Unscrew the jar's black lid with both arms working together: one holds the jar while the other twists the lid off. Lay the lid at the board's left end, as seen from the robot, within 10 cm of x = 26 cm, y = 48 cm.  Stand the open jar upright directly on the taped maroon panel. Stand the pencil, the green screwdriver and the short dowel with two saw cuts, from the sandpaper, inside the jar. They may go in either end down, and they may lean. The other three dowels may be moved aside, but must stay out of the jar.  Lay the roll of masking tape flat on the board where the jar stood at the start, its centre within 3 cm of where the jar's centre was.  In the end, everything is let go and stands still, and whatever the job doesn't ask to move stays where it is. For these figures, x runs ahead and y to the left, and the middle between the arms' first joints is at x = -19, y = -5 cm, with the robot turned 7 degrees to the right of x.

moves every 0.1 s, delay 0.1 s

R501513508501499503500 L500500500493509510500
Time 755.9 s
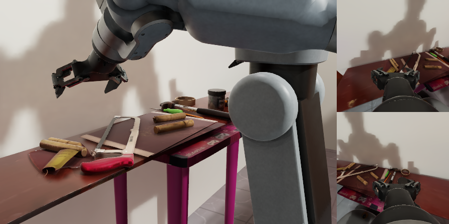C515 R557538544424558529537502593103e674492454 L456541417451558565580500560104e576506339

R501525515503498507500 L500500500486518520500
R504535519503498507500 L503502500483522523500e487468465
R504525513501499504500e499507510 L503502500489514514500e490475475
R503525513501498504500e498509513 L503503499486517517500
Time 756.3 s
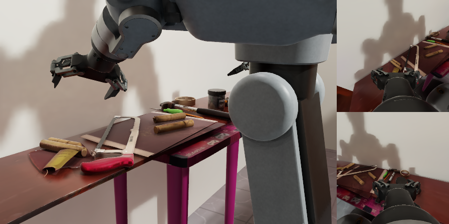C515 R557547549419551529535501594103e672495456 L455540417451558565587531538104e573499331

R501526515502497506500 L501502500481524526500
R504527514501499505500 L502502501485520522500
R504522513501499504500 L503502500489514515500
R502519511502498504500 L501502499491512513500
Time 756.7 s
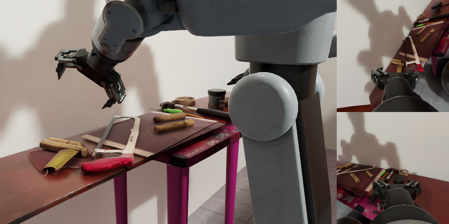C515 R557555554414544528532502595103e670500460 L455541416451558565579561505104e569491323

R502518510502499503500 L501500500492511511500
R502515508501499503500 L501501500493508508500
R501511506 L500500500495506507500
R501509506500500502500 L501499501496505506500
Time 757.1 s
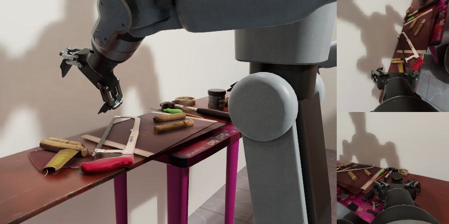C515 R558561558412539527530501595103e668504463 L454541416452559565569571487104e567488321

R500507504 L502500501497505505500
R500506504501499502500 L501500502498504504500
R499505503 L501501500497503503500
R500506504 L501501500497504503500
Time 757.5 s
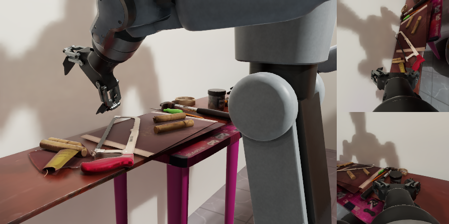C515 R558564559411536527529501596103e667506465 L454541416452558565563575480104e567486320

R500505503500499501500 L501499501498504504500
R500503502 L500500500498502503500
R500502501 L500501499488515517500
L501500500478529531500
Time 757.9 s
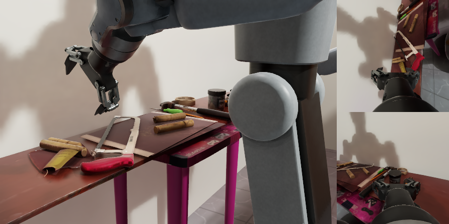C515 R558566560410536526528501596103e666507466 L454541416452558565554579470104e566485319

L502501501486519520500
L501501500497505505500
hold
hold
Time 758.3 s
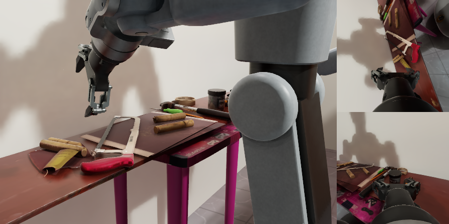C515 R558566560410536526528501596103e666507467 L454540416453558566527581448104e564482317

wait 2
R487507505500500501492
R475515509500500501492
R472518510500500500493
R480513508500501500489
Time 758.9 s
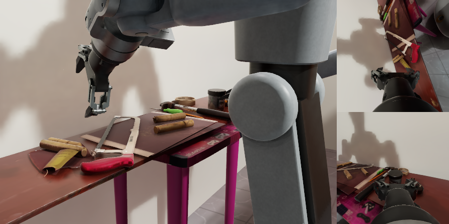C515 R552569562410535526528501596097e663511469 L454541416453558566527581448104e564482317

R487508506500501500491
R494504503500500500460
R499502501500500500460
R501501501500500499460
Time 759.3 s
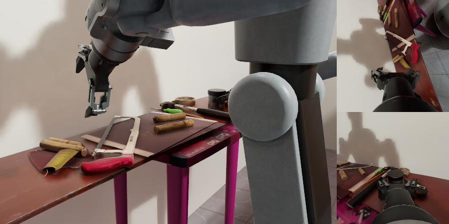C515 R547572564410534526528501596072e659514472 L454541416453558566527581448104e564482317

R500501500500500499460
R500501500500500500460
R501501500500501500460
R501489500 L506500510499505504500
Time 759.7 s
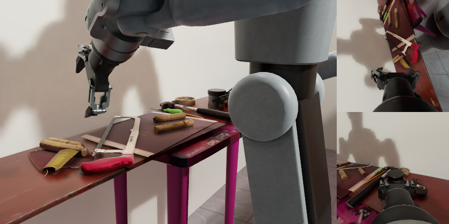C515 R547572564410534526528501596066e660514472 L454541416453558566527581448104e564482317

R501478500 L511501520498510508500
R497471498502499500490 L515500527498513509500
R494471496504498499490 L514498528499513510500
R487480489507497498490 L514498529499513510500
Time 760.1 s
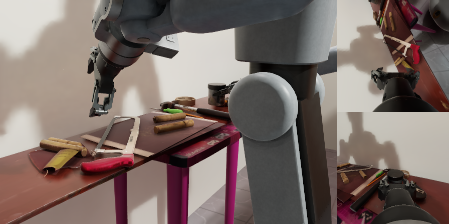C515 R546565563410535526528500596066e661512471 L457541423455556570511581442104e562483316

R481487484509495497490 L515499530498514510500
R478493478509495496490 L516498531498515511500
R478494479509495496490 L516498530499515511500
R477494478509494497490 L516499530499515511495
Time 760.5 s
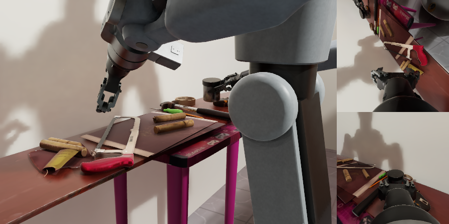C515 R540561557411537525522487597066e663511470 L463541434461552576487579439104e556484315

R477494480510494497490 L515500529498514511495
R477494480510495497490 L514500528498514511495
R476493480509495497490 L514499529499514511500
R476493479509495497490 L514500528499514511500
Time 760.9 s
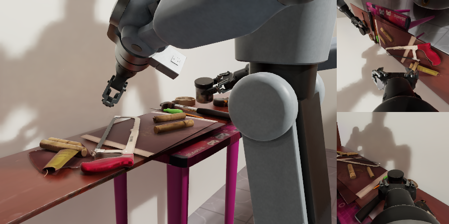C515 R532560549411539524513472595066e662511470 L468541446470550581462572442099e545486314

R477493480510495497490 L515500528498514511500
R477494480509495497490 L514500528498514511500
R477494480509494497490 L514499529498514511500
R476493480510494497490 L514499528498514512500
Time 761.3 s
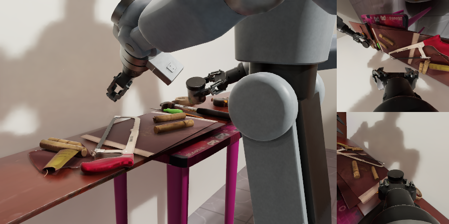C515 R525559542411540523506461592066e662512470 L473542456477549584443564448099e534489314

R477493481510495497490 L514499528498514512500
R476493480509495497490 L514500528498514511495
R477493480509495497490 L513500528498515511495
R477492480509494497490 L513500528498515511494
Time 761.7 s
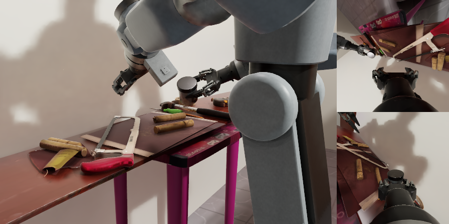C515 R515558533412542522496447584066e660514472 L479542469488549586422549461097e517493318

R477493480510494496490 L513500528498514512500
R476493480510495496490 L513500527498514512500
R476493479509495497490 L513499527498514511500
R477493480509494498490 L512499527498514511500
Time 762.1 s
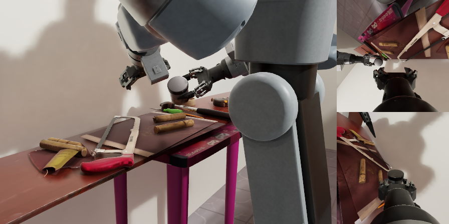C515 R507557525413545522486436575066e657517476 L485542480498552586409534477093e505499326

R478494481509495498490 L512499527499513510500e468508526
R486495488505497498490 L507499517500507506500e474499516
R487495489504497499490 L504499512499506506500
R487496490506497498490 L506500513499507506500
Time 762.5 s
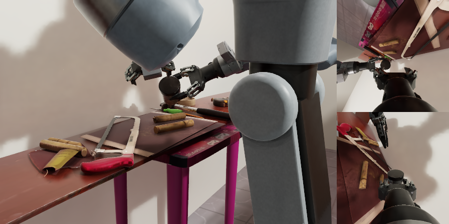C515 R500556518414546521479429567066e653520478 L489542489505554584403523491093e494502335

R489497490504497499490 L505498513500506505500
R491496492503498499490 L504500510499505504500e482496512
R492497493503498499490 L504500509499505504500e480493511
R491496492503498499490 L501499508500504504500
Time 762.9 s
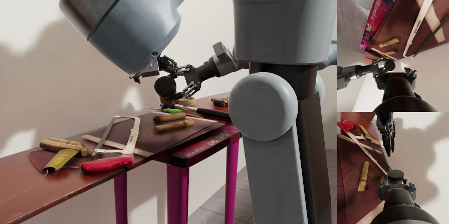C515 R497555515414546521475426562066e650521480 L492542493508555583401517499093e489503340

R493497495 L501500506500503503500
R494497495502499500490 L502500506500503503500
R495498495502498500490 L503499506500503502500e486494508
R495498495502498500490 L503499505499502502500e484491508
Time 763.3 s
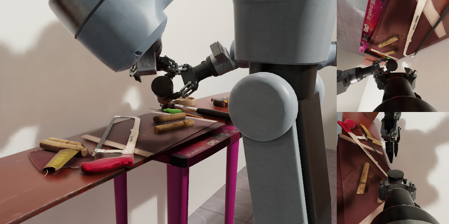C515 R495555513414547521473424559066e649523481 L493543496510556582401513503093e485503343

R495498496 L499500504499502503500
R496499497501499499490 L501499503
R498499499 L499500502
Le495496501
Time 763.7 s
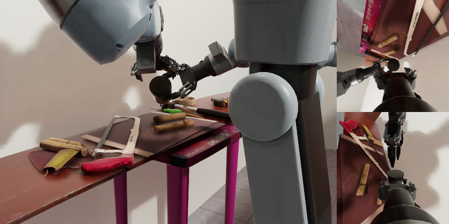C515 R493554511414547521472423557066e648523482 L493543497511557581401510506093e481501345

Le495496501
L498499500
hold
hold
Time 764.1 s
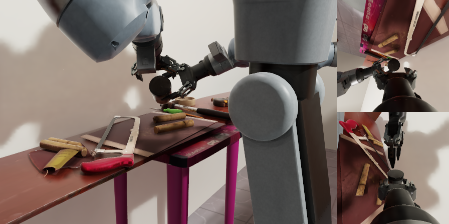C515 R493554511414547521472423557066e647523482 L493542498511557581401510506093e481501346

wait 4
L503506509
L504511516
L505513518
L501511514e493504516
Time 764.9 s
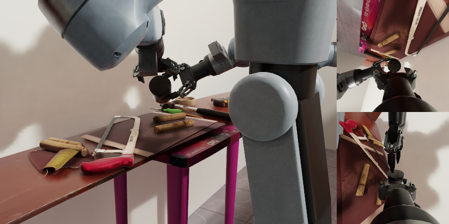C515 R493554511414547521472423557066e647523482 L495545502511557582401510506093e480504349

L502509511e490499513
L500506508
L501505507
L501504507
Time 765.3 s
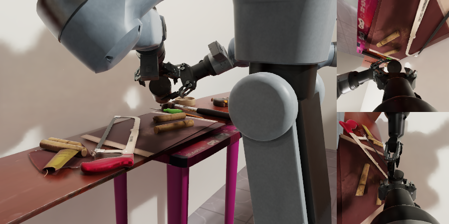C515 R493554511414547521472423557066e647523482 L495548506511557581401510506093e478505353

L500504506e493497507
L500504505e491495507
L499502502500500501460
L499502500500500500460
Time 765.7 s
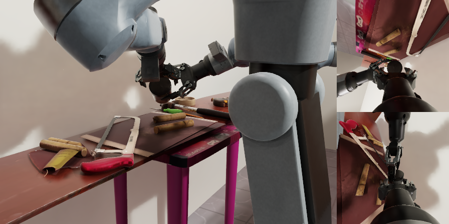C515 R493554511414547521472423557066e647523482 L495549508511557582401510506089e476505356

L500501500500500500460
L501501500500500500460
L501501500500500500460
L501501500500500500460
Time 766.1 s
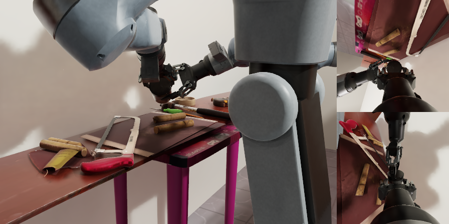C515 R493554512414547521472423557066e647523482 L495549508510557582401510506071e477505356

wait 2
L500500500497487481490
L500500500494475462490
R500501500 L500500500493470456490
L500500500493469456490e527522499
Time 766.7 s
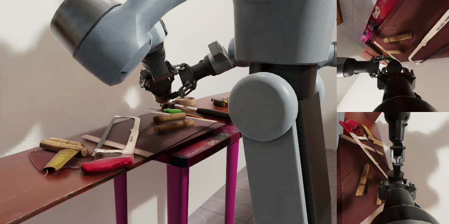C515 R493554512414547521472423557066e647523482 L495550508511557582408536487071e481509355

L500500500493469456490e525519500
L499500500493470457490
R500500501 L499500500494470456490
R500501501 L499500500494469456490
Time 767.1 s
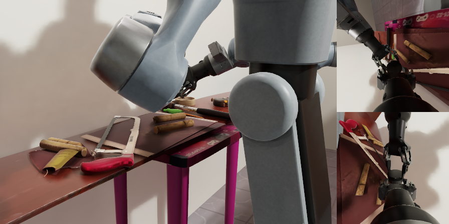C515 R493554512414547521472423557066e647523482 L495551507511556582472581449071e495520357

R500502502 L499500500493469456490
R500501503 L499500500493470456490
R501501503 L499500500493470456490
R500500501 L499500500493469456490e552521519
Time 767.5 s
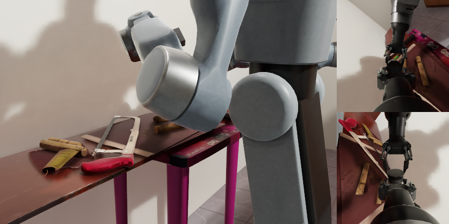C515 R493555513414547521472423557066e647523482 L496551507511555583548570447071e510528360

L498501499496482474490e534512512
L498501499499494493490
hold
hold
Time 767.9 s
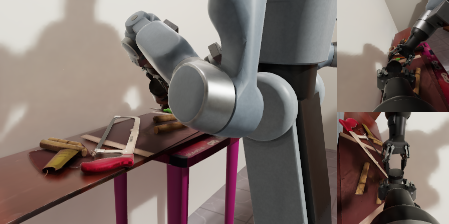C515 R493555513414547521471423557066e647523483 L496551507510555583577548458071e521533365

hold
hold
R500501503 L496494487
R501503506 L493487474
R503505509500501500490 L492487474499500500490
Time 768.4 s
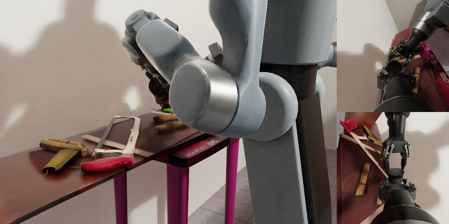C515 R493555512414547520472423557066e648523483 L495550503510555583577548459071e521532363

R506506506497502501490 L488491476497501501490
R509506502494503501490 L482496473495501502490
R509506501494503500490 L482497477496500502490
R508504500494503501490 L483500478495501501490
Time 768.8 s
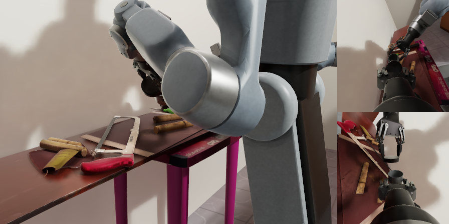C515 R495556514413546520475425562066e649522481 L490548492509560579577546456071e518528355

R509503500493503502490 L480503474494501501490
R509504499494502501490 L478502478495500502490
R509503500494502501490 L480503478494500502490
R509502499493503502490 L479504475493501501490
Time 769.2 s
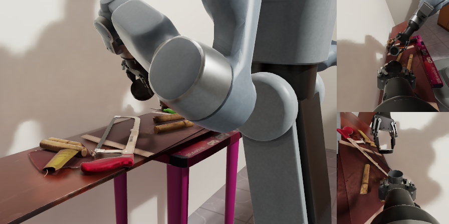C515 R498556514413545518478431569066e651521478 L483549483509566574576543452071e514525351

R508503500495503501490 L479502479495500501490
R508504500494502501490 L479503479495500502490e481483485
R509503500493502502490 L479504475494501502490e477478481
R509504500494502501490 L478504478494501502490
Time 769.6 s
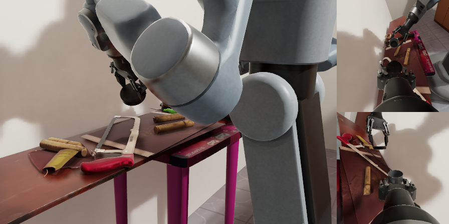C515 R500556513412544517482437575066e653520475 L476551473509573568575540448071e508520346

R509504499494503501490 L479503479494501501490
R509503499493503502490 L478503475494500501490
R509504499494502501490 L479503478495500502490e482476484
R509504500495502501490 L481504478494501502490e479472483
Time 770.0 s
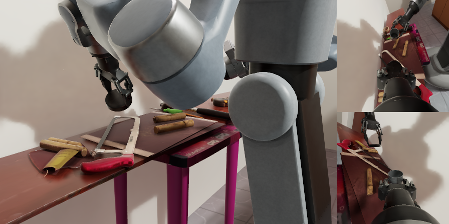C515 R503556513411543516487443581066e655518471 L468553463508578561575536444071e502513340

R509504499493503501490 L478506474493501502490
R509504499494503501490 L480503479495500501490
R509504499494502501490 L480503478495500501490e485476489
R510504499493502501490 L478505474493501501490e482470487
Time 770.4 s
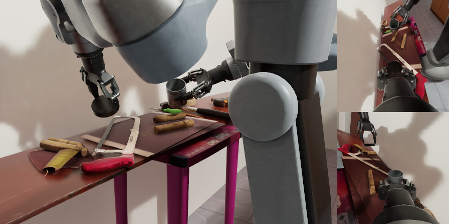C515 R506556513411543515490449585066e657516469 L461555454507583555574533441071e497505336

R509505500494502501490 L479505477494501502490
R508504499494502501490 L481504479494500501490
R509505499493503501490e507493497 L479504475493500501490e487474492
R509505498494502501490e507493499 L479502478495500502490e486472492
